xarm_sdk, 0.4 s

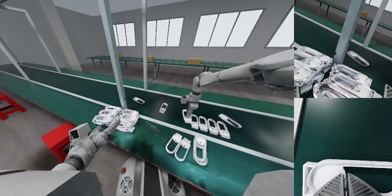R 429 -345 56, 0 0 -100, 99 -14 0, 4. L 215 256 207, 94 -2 -35, 10 -95 30, 119. Base. Camera -117 26 611, 84 0 -55, 0 -100 0
right.set_servo_cartesian([428.9, -344.8, 56.3, -179.8, -0.2, 82.1])
right.set_gripper_position(27)
left.set_servo_cartesian([215.1, 255.5, 206.8, 139.3, -62.4, 43.1])
left.set_gripper_position(842)
base.move(0.0, 0.0, 0.0)

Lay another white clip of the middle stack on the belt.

right.set_servo_cartesian([430.4, -347.4, 38.8, -180.0, 0.2, 70.7])
right.set_gripper_position(0)
left.set_servo_cartesian([215.0, 255.5, 206.9, 139.3, -62.4, 43.2])
left.set_gripper_position(839)
base.move(-0.1, 0.0, 0.0)
